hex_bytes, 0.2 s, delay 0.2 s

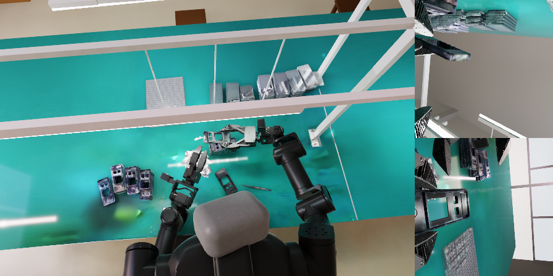R 50 1154 472, -96 25 9, 10 4 99, 59. L -26 1122 414, 37 -15 91, -19 -98 -8, 92. Camera 1290, -1 93 38, 100 1 0

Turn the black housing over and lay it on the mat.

91281882C68D9E5A07838800800800800800800000
